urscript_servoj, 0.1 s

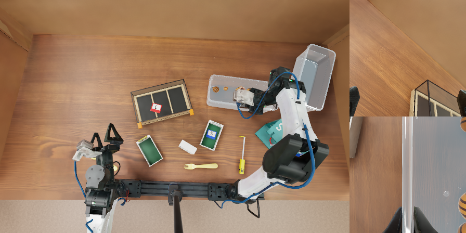R joints -14 117 92 -68 -19 -99, 377 -289 93, 3 34 -94, 99 -10 0, 8. L joints -3 0 5 -16 -17 -39, 228 286 175, 95 25 -19, 31 -76 58, 94. Camera 156 9 862, 20 0 -98, 4 -100 0
servoj([-0.2374, 2.0418, 1.6010, -1.1796, -0.3395, -1.7281]) # right
rq_move(234) # right
servoj([-0.0597, -0.0077, 0.0909, -0.2743, -0.2971, -0.6838]) # left
rq_move(0) # left

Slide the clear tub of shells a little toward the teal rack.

servoj([-0.2429, 2.0328, 1.5841, -1.1771, -0.3364, -1.7301]) # right
rq_move(255) # right
